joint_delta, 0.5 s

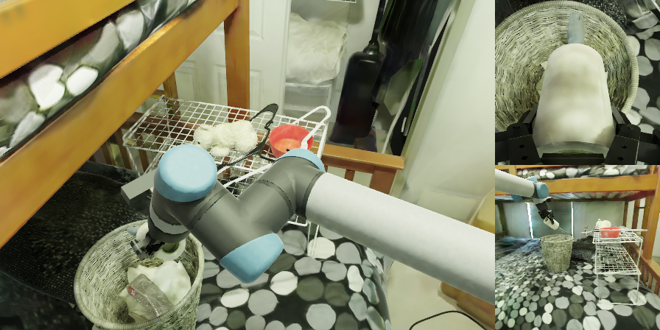R joints -157 -73 77 -120 -95 9, 610 385 419, 42 9 -90, 23 -97 1, 55. Camera 144 470 989, 66 -38 -65, -50 -87 0

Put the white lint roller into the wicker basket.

R492525500509522461461
